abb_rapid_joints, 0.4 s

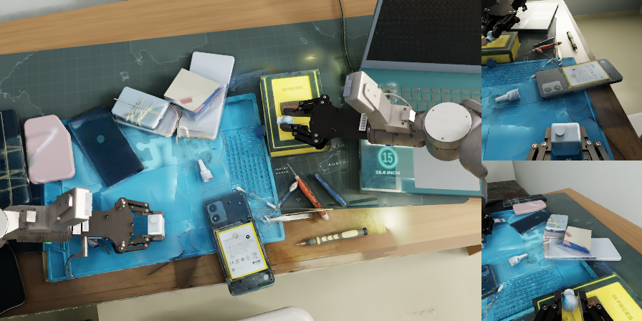R joints 81 64 -122 -80 75 -27 36, 484 -209 70, 43 83 -35, 89 -46 -1, 21. L joints -49 48 79 -77 -45 -17 -61, 368 53 29, -17 -92 -36, -98 19 0, 33. Camera 136 -36 969, 31 -8 -95, -25 -97 0
T_ROB_R: MoveAbsJ [80.7,64.4,-122.2,-79.9,75.3,-27.4,36.1], vmax, fine, tool0;
T_ROB_R: g_MoveTo 20.9;
T_ROB_L: MoveAbsJ [-49.2,47.5,79.2,-77.2,-45.3,-16.7,-60.8], vmax, fine, tool0;
T_ROB_L: g_MoveTo 33.2;

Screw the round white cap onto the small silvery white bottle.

T_ROB_R: MoveAbsJ [81.6,65.2,-122.2,-81.9,74.6,-26.4,34.9], vmax, fine, tool0;
T_ROB_R: g_MoveTo 11.5;
T_ROB_L: MoveAbsJ [-49.3,47.8,79.5,-77.6,-45.4,-16.7,-60.2], vmax, fine, tool0;
T_ROB_L: g_MoveTo 24.2;
